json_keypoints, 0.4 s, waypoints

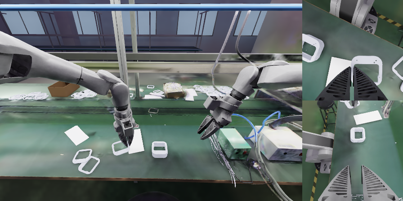R 336 -238 161, 0 41 -91, 100 0 0, 33. L 346 149 80, 0 -2 -100, -41 91 -2, 6. Base. Camera -117 24 627, 86 0 -50, 0 -100 0
{"right": {"points": [336.3, -287.3, 270.5, 309.3, -238.5, 161.0, 362.1, -238.4, 160.8]}, "left": {"points": [346.1, 151.3, 199.8, 340.7, 161.1, 79.6, 351.6, 137.1, 80.1]}, "base": [0.0, 0.0, 0.000]}

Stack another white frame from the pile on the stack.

{"right": {"points": [336.3, -287.2, 270.5, 309.1, -238.5, 161.0, 362.1, -238.4, 160.8]}, "left": {"points": [357.5, -2.0, 194.2, 355.8, 4.2, 74.0, 359.8, -15.3, 74.6]}}
